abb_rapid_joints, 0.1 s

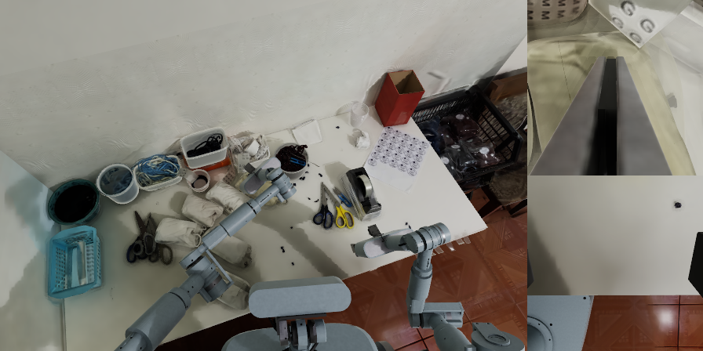R joints 151 -79 -91 -123 21 136 0, 384 -299 148, 30 8 -95, 24 -97 0, 88. L joints -166 -115 142 -44 8 87 -96, 705 72 80, 45 26 -86, 66 -75 12, 0. Camera 61 53 1254, 48 -2 -88, -8 -100 -2
T_ROB_R: MoveAbsJ [150.6,-79.4,-90.6,-123.2,21.4,135.8,0.3], vmax, fine, tool0;
T_ROB_R: g_MoveTo 88.0;
T_ROB_L: MoveAbsJ [-165.9,-115.0,141.7,-43.5,7.6,87.3,-96.4], vmax, fine, tool0;
T_ROB_L: g_MoveTo 0.0;

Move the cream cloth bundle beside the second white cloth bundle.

T_ROB_R: MoveAbsJ [150.5,-79.7,-90.8,-123.4,21.3,135.8,0.6], vmax, fine, tool0;
T_ROB_L: MoveAbsJ [-165.9,-115.3,142.9,-43.3,6.9,87.0,-96.7], vmax, fine, tool0;
